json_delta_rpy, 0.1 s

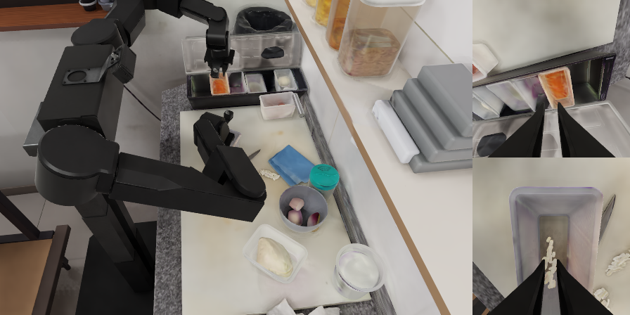R 300 127 69, 13 22 -97, 85 -53 -1, 16. L 330 415 180, 4 17 -98, -96 27 0, 18. Camera 266 -625 922, 7 64 -77, 99 -12 0

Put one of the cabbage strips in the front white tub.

{"right": {"position": {"x": 0.9, "y": 0.6, "z": -4.1}, "rotation": {"roll": 0.2, "pitch": -0.2, "yaw": 0.0}, "grip": 0.09}, "left": {"grip": 0.20}}
